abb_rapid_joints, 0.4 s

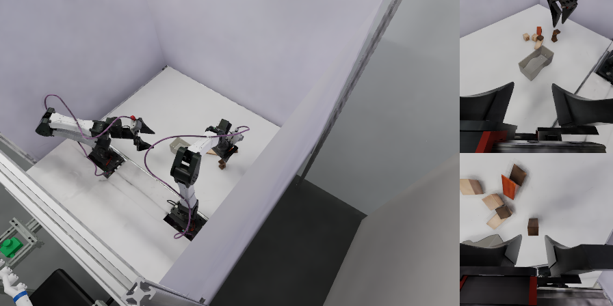R joints 10 99 73 -48 9 22, 341 -259 101, 30 -10 -95, -23 -97 3, 54. L joints -55 36 14 6 -7 -2, 180 89 156, 65 -71 -26, -73 -68 1, 90. Camera -210 -711 1301, 42 31 -85, 59 -81 0
T_ROB_R: MoveAbsJ [10.0,98.5,73.0,-48.3,8.8,21.8], vmax, fine, tool0;
T_ROB_R: g_MoveTo 54.1;
T_ROB_L: MoveAbsJ [-54.9,36.1,14.4,6.4,-7.0,-2.4], vmax, fine, tool0;
T_ROB_L: g_MoveTo 89.8;

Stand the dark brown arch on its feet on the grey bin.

T_ROB_R: MoveAbsJ [4.7,124.0,105.1,-81.5,-3.4,18.6], vmax, fine, tool0;
T_ROB_R: g_MoveTo 53.5;
T_ROB_L: g_MoveTo 90.8;
